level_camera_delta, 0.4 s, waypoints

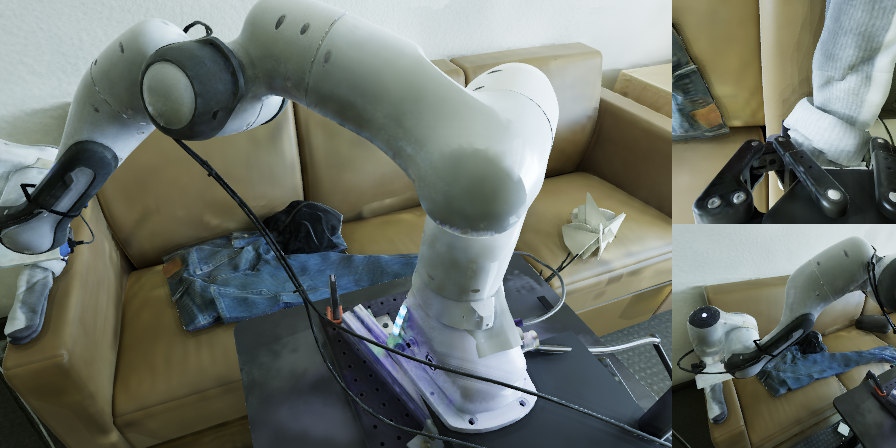R -612 645 636, -18 96 23, -94 -9 -33, 59. Camera 918, 0 65 76, 100 0 0

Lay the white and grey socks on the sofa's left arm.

R500500500500500500530
